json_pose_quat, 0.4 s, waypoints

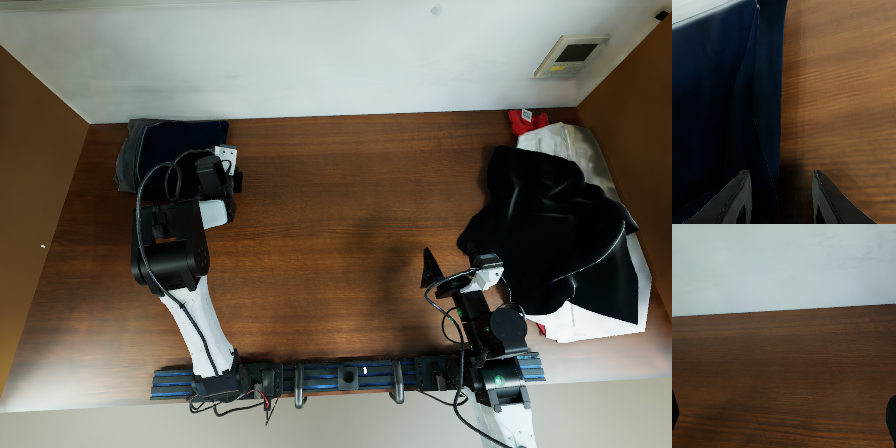R 241 -218 184, 98 15 -10, 14 -98 -14, 98. L 569 340 23, 83 21 -52, 3 -94 -34, 30. Camera 71 25 795, 37 -1 -93, -4 -100 0
{"right": {"position": [0.241, -0.218, 0.184], "rotation": [0.099, -0.741, -0.002, -0.665], "gripper": 0.098}, "left": {"position": [0.569, 0.340, 0.023], "rotation": [0.161, -0.869, 0.071, -0.463], "gripper": 0.030}}

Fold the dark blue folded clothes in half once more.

{"left": {"position": [0.563, 0.345, 0.005], "rotation": [0.159, -0.869, 0.068, -0.463]}}
